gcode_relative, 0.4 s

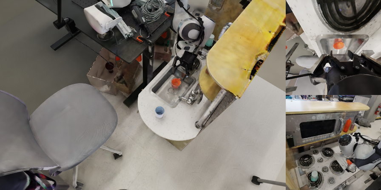R 565 -85 25, 4 -50 -87, 100 7 0, 65. Camera 802 -668 934, -30 34 -89, 74 67 0

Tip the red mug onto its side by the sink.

G91 G1 X-0.5 Y-2.9 Z-11.7 A0.6 B0.0 C-0.4 S77.6
